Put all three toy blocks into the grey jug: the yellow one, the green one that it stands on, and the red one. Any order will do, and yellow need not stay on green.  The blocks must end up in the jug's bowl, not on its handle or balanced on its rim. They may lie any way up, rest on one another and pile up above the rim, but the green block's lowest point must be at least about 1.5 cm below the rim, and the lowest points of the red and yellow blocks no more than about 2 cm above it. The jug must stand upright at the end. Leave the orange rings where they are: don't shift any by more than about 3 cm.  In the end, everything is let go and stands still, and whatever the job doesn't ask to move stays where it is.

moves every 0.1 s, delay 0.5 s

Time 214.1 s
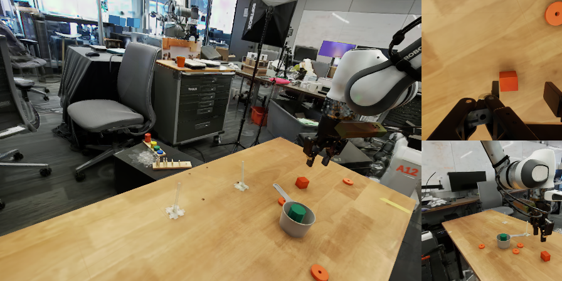C526 R600588399503600502403503476056e645450316

R498508507498496503500
R499507507499496503500
R499507506499496503500
R498507506499496503500
R497505505499496503500
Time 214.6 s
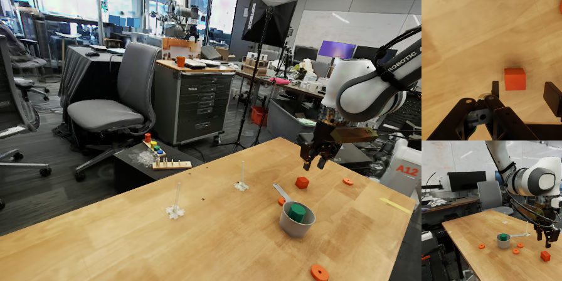C526 R601595403503600501404503471056e645456321

R496502504499497503500
R496500503499497503500
R496499502499498503500
R496499501499498503500
R496499500499498503500
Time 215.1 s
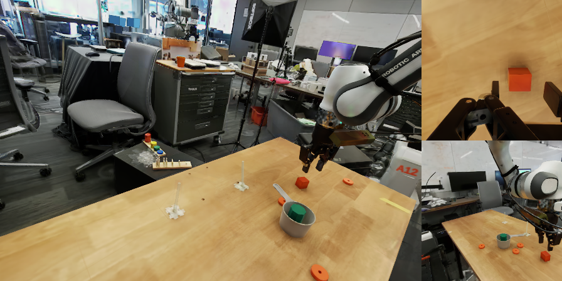C526 R602598404503600500405503469056e644458323

R497499500
R497499500
R497500500
R497500499
R498500499
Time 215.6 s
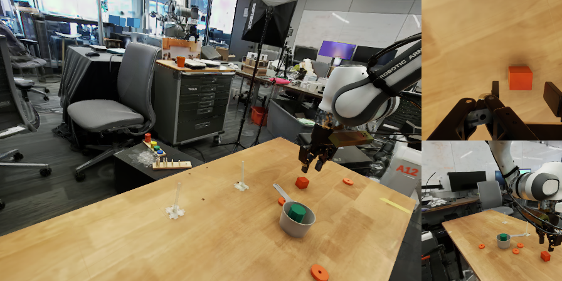C526 R602598405502600500405502467056e644459324

R498500499
hold
hold
hold
R497511502
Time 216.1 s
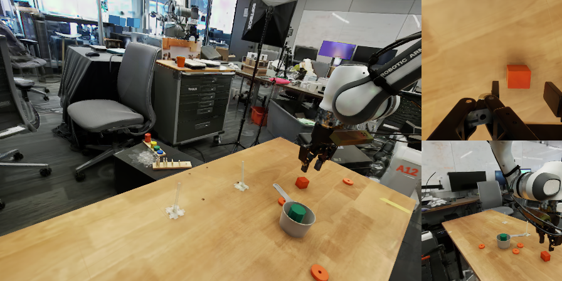C526 R601598405501600500406500466056e646459325

R495519504500499499500
R494522504
R495524504
R496522504
R498519504
R499514504
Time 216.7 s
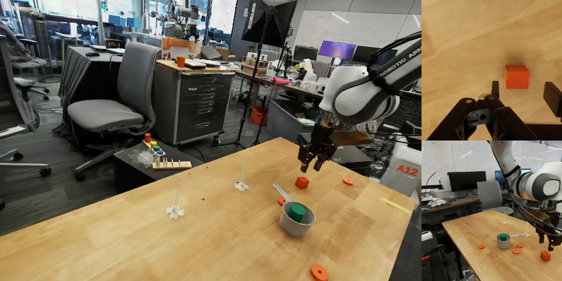C526 R601599405500600499406500466056e645460325

R499511504
R500509504
R500509504
R501510503
R501510503
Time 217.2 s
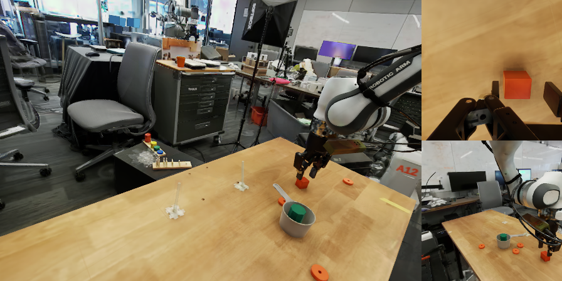C526 R600607405500600498406499466056e644465328

R501508503
R501505504502499499500
R501502504503499499500
R502500504502499498500
R502500503
